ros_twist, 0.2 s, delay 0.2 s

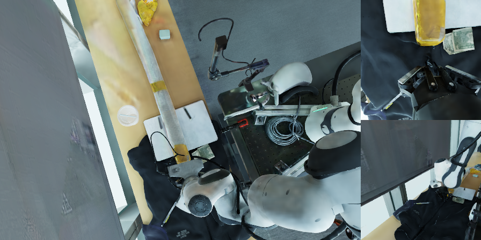R 575 23 30, -2 -19 -98, -100 5 1, 21. Camera 588 -75 1076, -5 -15 -99, -95 32 0

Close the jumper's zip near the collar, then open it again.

twist: {linear: {x: 0.000, y: -0.004, z: 0.000}, angular: {x: 0.00, y: 0.00, z: 0.00}}
gripper: {position: 0.000}
